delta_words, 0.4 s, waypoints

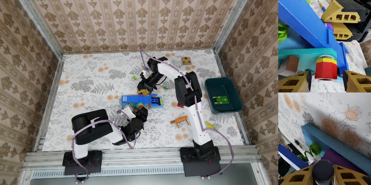R -14 874 495, -65 66 -37, 71 70 2, 21. L -11 876 389, 29 28 91, 65 -76 3, 40. Camera 939, -2 87 49, 100 2 0

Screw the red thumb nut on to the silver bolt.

R tipaway 0 close 3 L left 2 up 1 away 2 tipaway 0 close 1
